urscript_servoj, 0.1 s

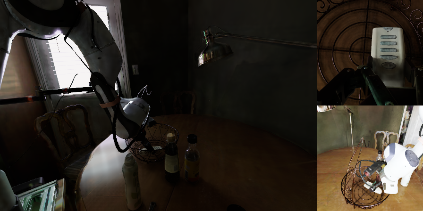R joints 14 22 -3 -132 -112 173 -51, 517 144 42, 48 -6 -88, -13 -99 0, 49. Camera 233 -406 466, 51 82 -27, 84 -54 -5
servoj([0.2477, 0.3886, -0.0533, -2.3002, -1.9588, 3.0146, -0.8891])
rq_move(116)

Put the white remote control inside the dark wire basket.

servoj([0.2463, 0.4228, -0.0441, -2.2571, -1.9725, 3.0082, -0.8751])
rq_move(231)
